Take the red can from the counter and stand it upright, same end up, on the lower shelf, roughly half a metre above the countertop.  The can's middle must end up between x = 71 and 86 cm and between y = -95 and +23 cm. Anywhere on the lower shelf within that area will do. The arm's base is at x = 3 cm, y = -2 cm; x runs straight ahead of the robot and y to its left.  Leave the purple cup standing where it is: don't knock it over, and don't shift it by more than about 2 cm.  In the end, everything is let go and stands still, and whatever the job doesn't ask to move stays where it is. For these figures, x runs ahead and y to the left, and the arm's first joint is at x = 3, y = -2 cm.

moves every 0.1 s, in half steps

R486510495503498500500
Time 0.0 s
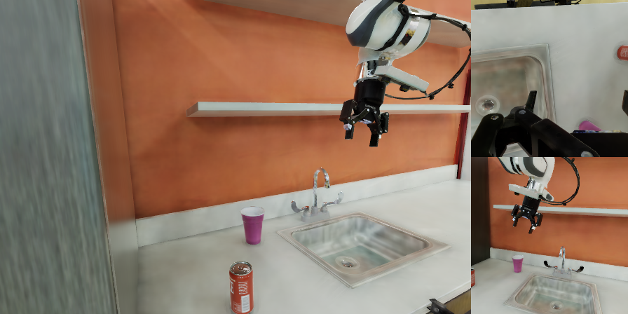C508 R584519402477595480408472472087e610438298

R474518488506494502500
R438544473513488503500
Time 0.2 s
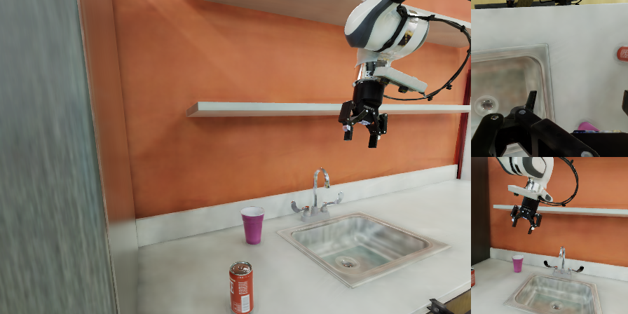C508 R583520402478595480408472471087e610438297

R408564460522480504500
R381580442530476507500
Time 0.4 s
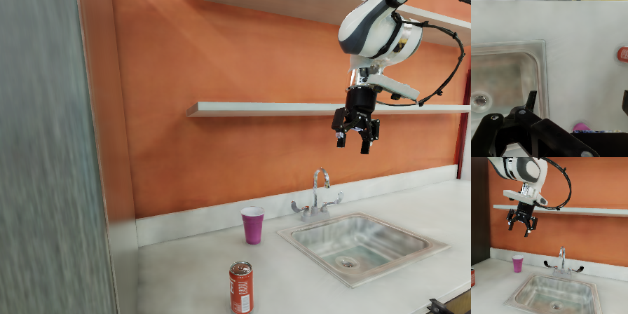C508 R576526401479596483410474465087e610438296

R367588431533472510500
R366590422534470511500
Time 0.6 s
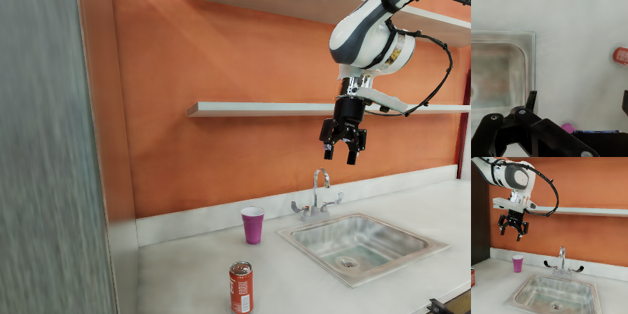C508 R565533397479597488413476457087e611438292

R367590421536470512500
R370590423536470512500
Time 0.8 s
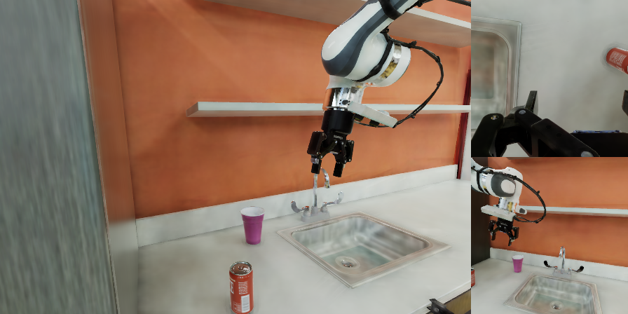C508 R554540391478597495417478449087e612439289

R372590424536470512500
R373590428534470511500
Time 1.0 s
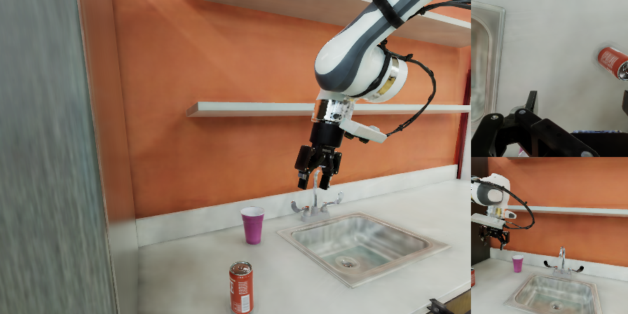C508 R543547386476597501422481441087e613439289

R374590431536470510500
R373592436534470508500
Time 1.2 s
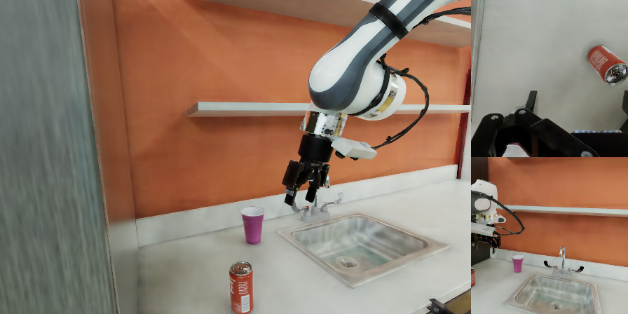C508 R533553381473596508427485434087e612439290

R371596439532470507500
R376596445530470507500
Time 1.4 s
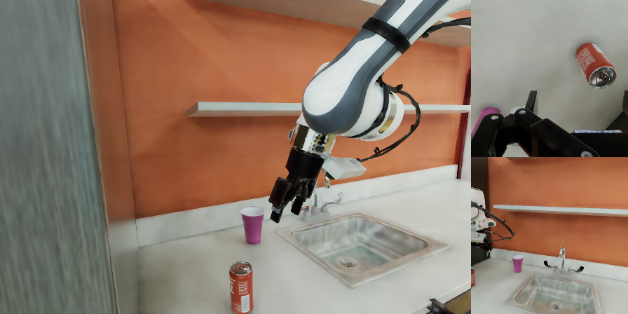C508 R523560375470594514432489427087e608438294

R379594450528472506500
R398584462525476504500
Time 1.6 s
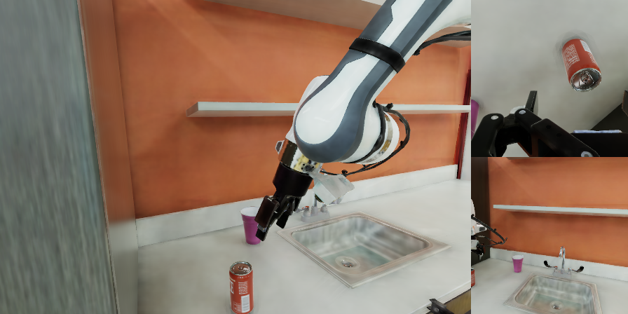C508 R514566371467593518438494422087e602437300

R413574472520480503500
R437554484514486501500
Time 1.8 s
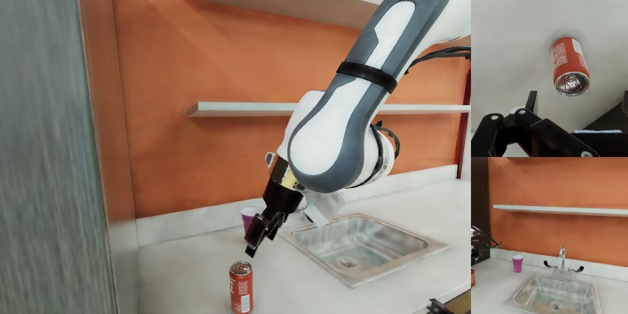C508 R508572367466592521442498418087e594437304

R452536494509490502500
R468516503506496502500
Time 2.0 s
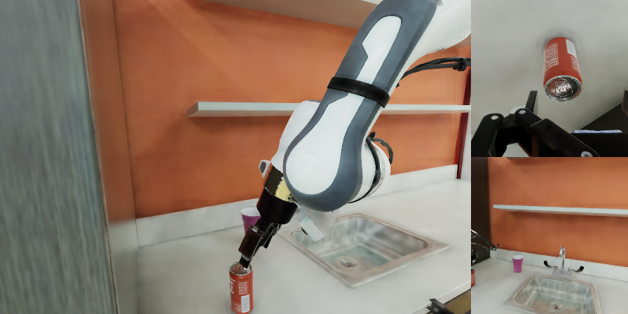C508 R505575366466591522445499417087e590438307

R481504511
R489498511
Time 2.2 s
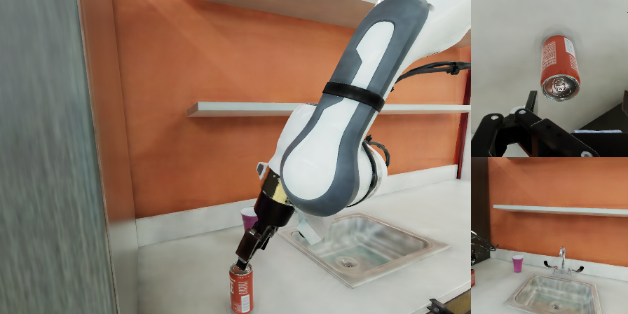C508 R504575366465591522445499416087e588438308

R493496512
R494496511
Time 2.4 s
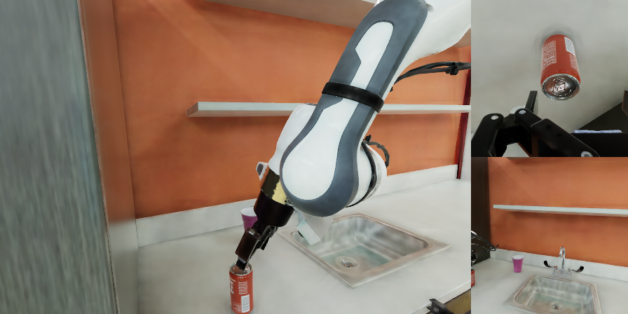C508 R504575366465591522445500417087e588438308

R496496509
R497498508
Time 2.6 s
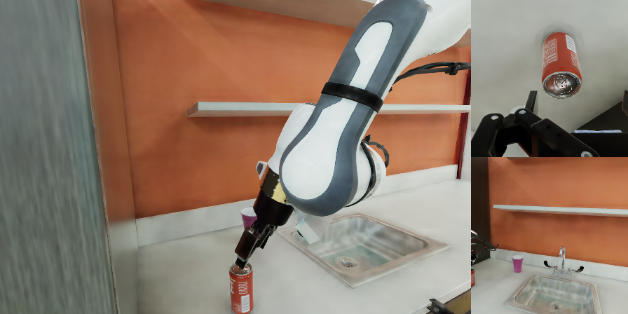C508 R504575367465591523445500417087e588438308

R496500505
hold
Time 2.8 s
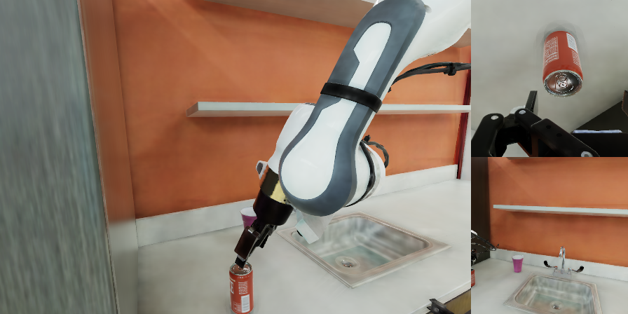C508 R504575367465591523445500417087e588438309

hold
hold
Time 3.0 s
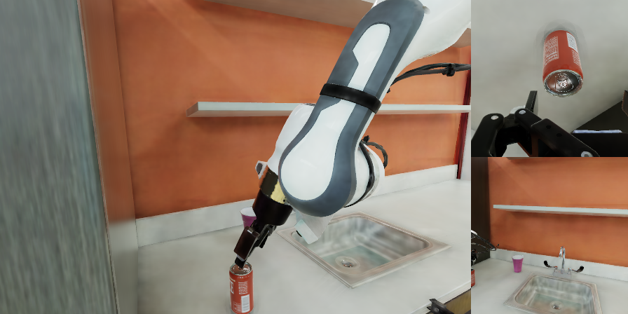C508 R503575367465591523445500417087e588438309

hold
hold
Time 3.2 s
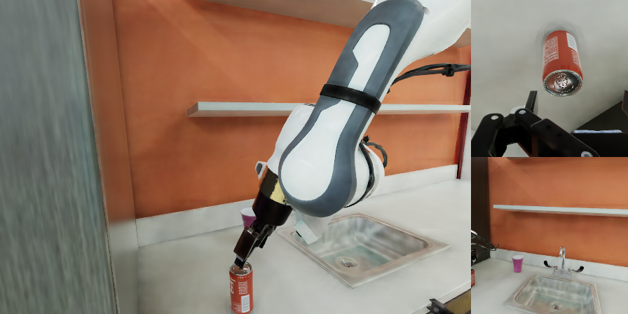C508 R503575367465591523445500417087e587438309

hold
R508502506
R513504513
R509522517
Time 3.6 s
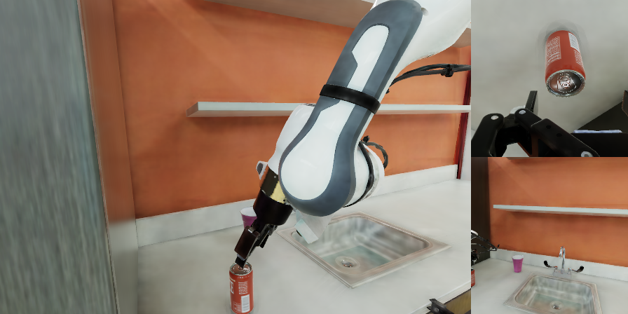C508 R504575368465591524444500417087e587438310

R501538518
R487568520
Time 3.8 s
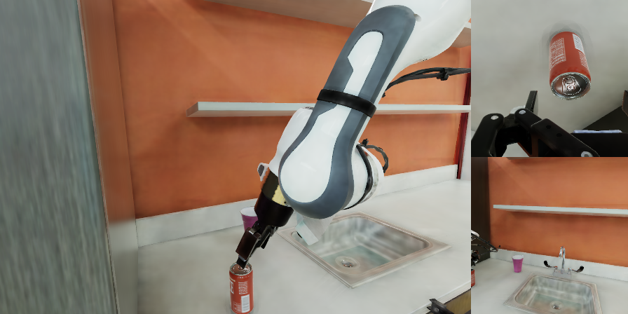C508 R504577370465591524444500417087e585439312

R473592525
R468602528e405552611
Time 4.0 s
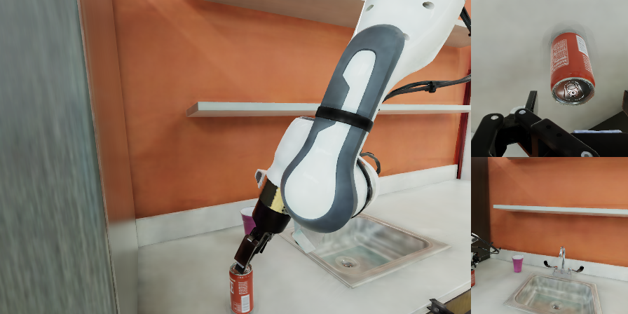C508 R503582371465590525445501417087e581441317

R464606528
R466584522
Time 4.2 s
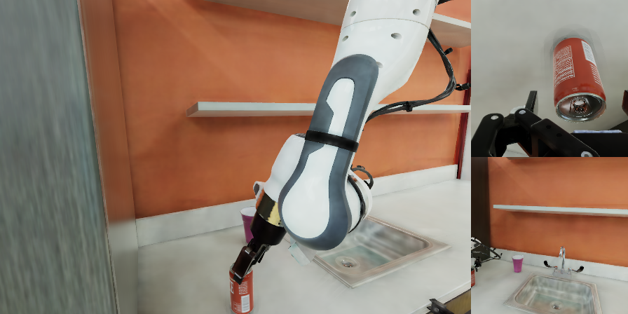C508 R502589373465591524444500417087e574444324

R469560514
R480534510
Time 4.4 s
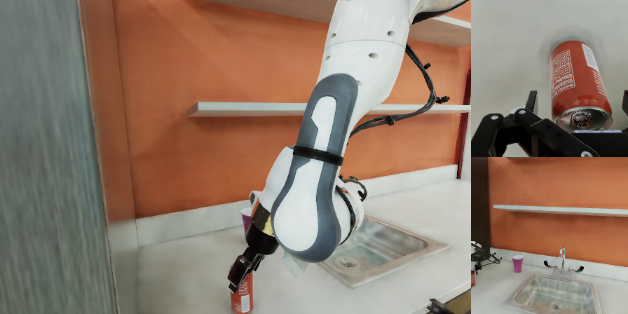C508 R499594374465591523443499418087e570448329

R490514507
R496504505
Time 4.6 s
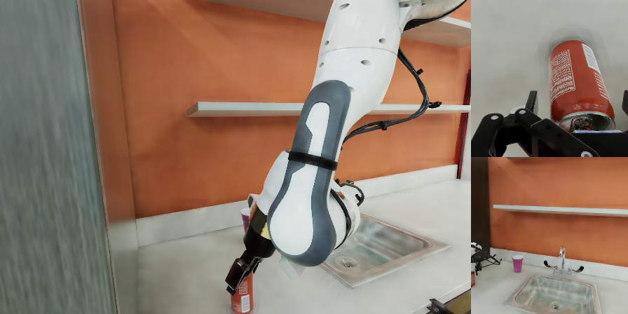C508 R498595374464591523443499418087e568449330

R499498504
R502498504
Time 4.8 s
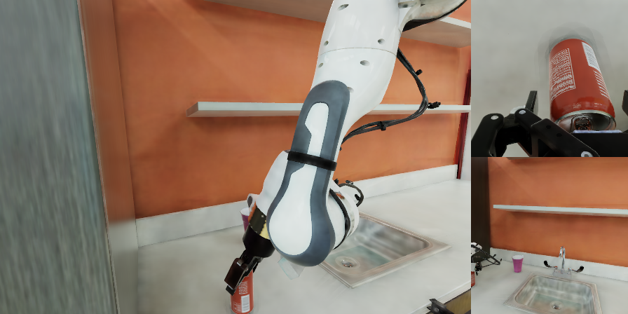C508 R498595374464591523443499418087e568449330

R503498502
R504498501
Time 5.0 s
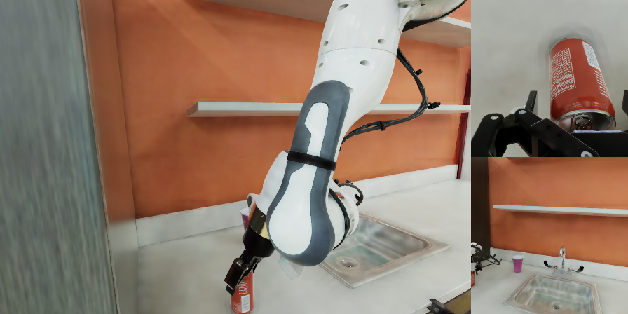C508 R498595374464591523444499417087e568449330

R504498501
R504498501
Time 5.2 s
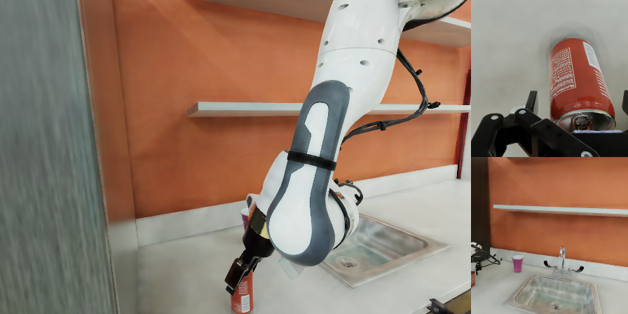C508 R498595374464591523445499417087e568449330

R504498501
R504498501
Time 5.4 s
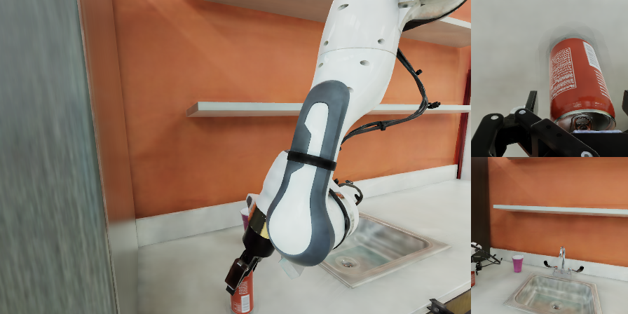C508 R498595374464591523445500416087e568449330

R504498501
hold
